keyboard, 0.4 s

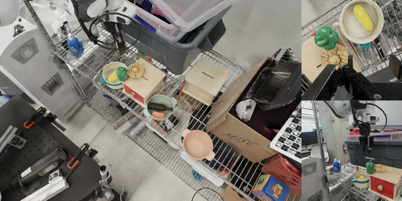R -134 679 595, 3 100 0, -38 1 93, 62. Camera 891, -1 89 46, 100 1 0

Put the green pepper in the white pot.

> d12 f9 s50 i1 e16
